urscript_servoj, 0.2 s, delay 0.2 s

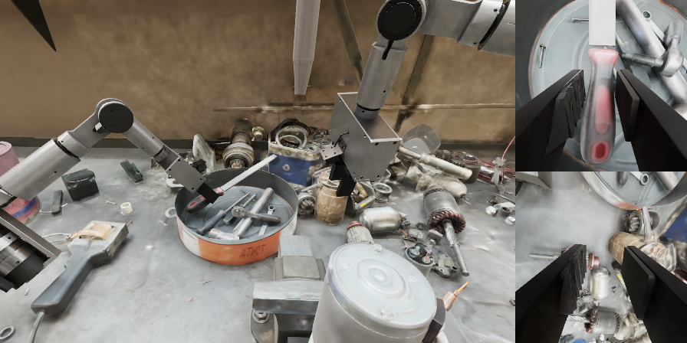R joints 58 63 -17 -62 112 92 -37, 633 -175 175, 27 -1 -96, 96 9 27, 34. L joints -10 67 -51 -63 -72 84 -1, 751 123 67, 24 -53 -82, -82 -56 12, 29. Base. Camera 207 4 441, 87 -2 -49, -2 -100 1
servoj([1.0058, 1.0973, -0.2928, -1.0779, 1.9475, 1.6058, -0.6537]) # right
rq_move(135) # right
servoj([-0.1821, 1.1621, -0.8848, -1.1016, -1.2483, 1.4744, -0.0157]) # left
rq_move(153) # left
set_base([0.000, 0.000, 0.0000])

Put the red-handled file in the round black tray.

rq_move(141) # right
servoj([-0.1368, 1.1622, -0.8824, -1.1208, -1.2358, 1.4452, -0.0117]) # left
rq_move(110) # left
set_base([0.000, 0.000, -0.0006])
